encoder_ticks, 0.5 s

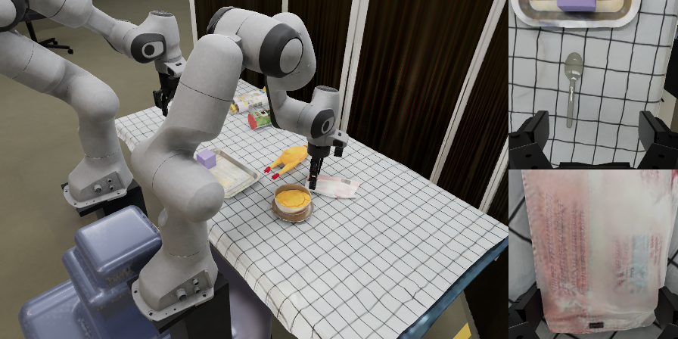R joints 3 30 4 -123 -9 147 25, 537 -191 17, -9 -6 -99, -83 -55 11, 78. L joints 4 -43 -4 -174 -3 131 44, 278 255 190, 0 0 -100, -100 -8 0, 68. Camera -280 -839 862, 51 60 -62, 77 -64 0
2077,2386,2096,649,1947,3717,2335,78,2091,1557,2008,68,2014,3539,2545,68

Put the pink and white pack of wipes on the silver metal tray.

2074,2285,2107,628,1970,3637,2327,38,2089,1557,2006,68,2014,3539,2544,68
